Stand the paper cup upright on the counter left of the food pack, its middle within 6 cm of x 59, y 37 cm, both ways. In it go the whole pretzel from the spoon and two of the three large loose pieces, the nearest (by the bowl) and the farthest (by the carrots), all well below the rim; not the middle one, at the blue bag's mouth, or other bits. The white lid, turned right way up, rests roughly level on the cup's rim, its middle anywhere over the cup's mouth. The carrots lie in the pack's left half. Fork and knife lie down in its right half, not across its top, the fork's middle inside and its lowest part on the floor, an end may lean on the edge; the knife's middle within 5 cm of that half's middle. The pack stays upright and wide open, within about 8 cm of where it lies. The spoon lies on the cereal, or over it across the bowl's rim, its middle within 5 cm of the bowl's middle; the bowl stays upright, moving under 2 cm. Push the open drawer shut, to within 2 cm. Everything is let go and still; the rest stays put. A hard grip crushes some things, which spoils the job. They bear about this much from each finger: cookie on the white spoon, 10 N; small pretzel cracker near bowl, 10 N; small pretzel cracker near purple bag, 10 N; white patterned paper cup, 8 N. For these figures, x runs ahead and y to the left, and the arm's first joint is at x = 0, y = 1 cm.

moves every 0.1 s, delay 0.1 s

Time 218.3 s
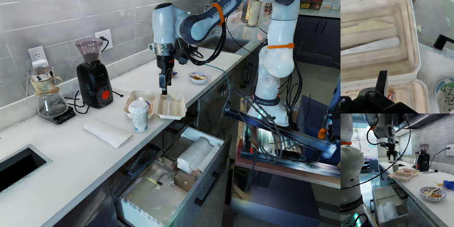C534 R497617469503600499482500402084e605516502

R581519533500480504460
R576529528500481504460
R566544518499487503460
R558555508499492501460
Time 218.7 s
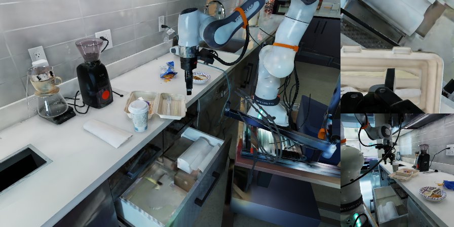C534 R522624478504600500500500400067e626513502

R546565497498495500460
R537571490498496499460
R530574485498497498460
R526576481498497498467
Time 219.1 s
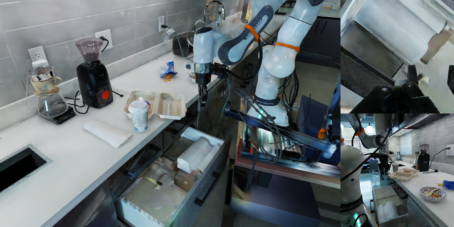C534 R539644480507600499503499400028e631513501

R523578475498498497478
R521580471498499496487
R517576463497499495500
R513572456497499495500
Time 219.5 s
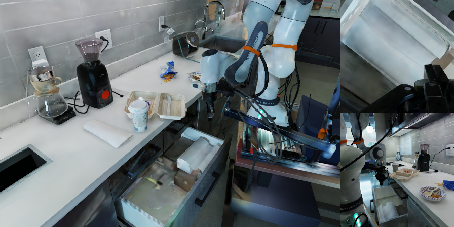C534 R550666477510599499505498400000e617514500

R507565448498499495500
R502561441498499495500
R495555434498500495500
R491552432497500495500
